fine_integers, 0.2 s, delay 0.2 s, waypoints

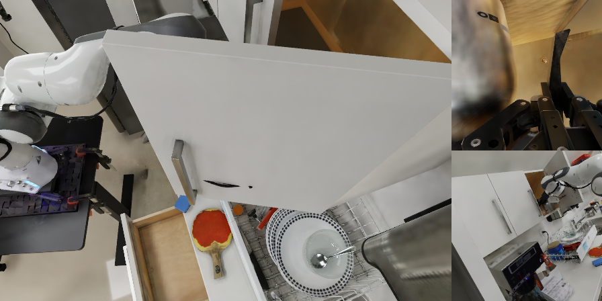R 925 -76 603, 87 33 -36, -26 94 22, 16. Camera 706 -511 1120, 4 45 -89, 100 -8 0
92521,-7649,60294,-1155,19606,3967,1624

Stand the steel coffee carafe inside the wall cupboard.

92521,-7691,60192,-1224,19667,4080,3383
